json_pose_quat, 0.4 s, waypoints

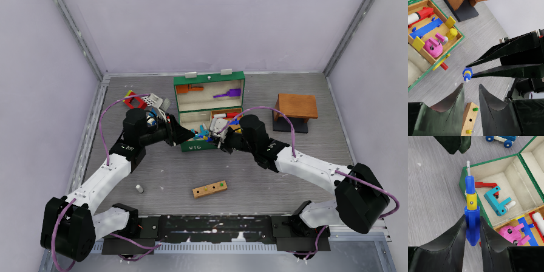R 270 7 179, 38 85 -36, 92 -31 24, 16. L 272 81 228, 46 -86 -23, -62 -50 61, 17. Camera -159 17 955, 50 2 -87, 0 -100 -2
{"right": {"position": [0.270, 0.007, 0.179], "rotation": [0.242, -0.627, -0.535, -0.511], "gripper": 0.016}, "left": {"position": [0.272, 0.081, 0.228], "rotation": [0.478, 0.768, -0.153, 0.398], "gripper": 0.017}}

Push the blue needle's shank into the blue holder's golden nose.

{"right": {"position": [0.270, 0.007, 0.178], "rotation": [0.243, -0.627, -0.536, -0.511], "gripper": 0.000}, "left": {"position": [0.242, 0.092, 0.237], "rotation": [0.468, 0.777, -0.157, 0.392], "gripper": 0.015}}
